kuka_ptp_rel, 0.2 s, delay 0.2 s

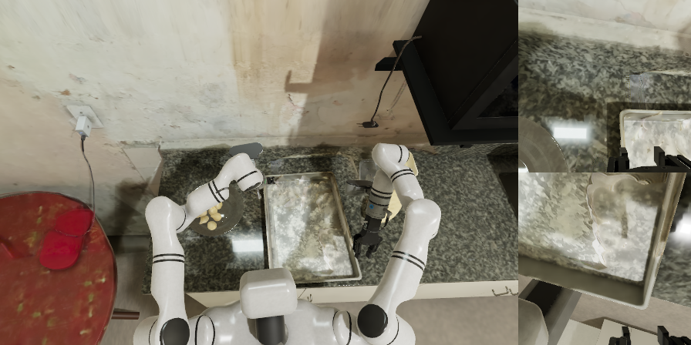R joints 70 63 -153 -37 -57 -123 175, 213 -299 116, -65 16 -74, 9 -95 -29, 36. L joints -91 -87 121 68 -71 -86 -68, 470 2 122, 39 -15 -91, 4 -98 17, 36. Camera -22 25 1071, 49 -1 -87, -3 -100 -1

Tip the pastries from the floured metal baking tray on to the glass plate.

END
